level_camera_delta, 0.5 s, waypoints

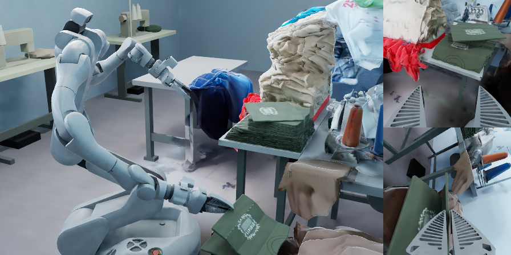R 145 870 1482, 92 36 14, 38 -90 -21, 9. L -16 624 2212, 76 65 -1, -2 1 -100, 119. Base. Camera 806, 0 34 94, 100 0 0

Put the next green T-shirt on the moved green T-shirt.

R474540509497501496491 L500500500500500500500 B500500500
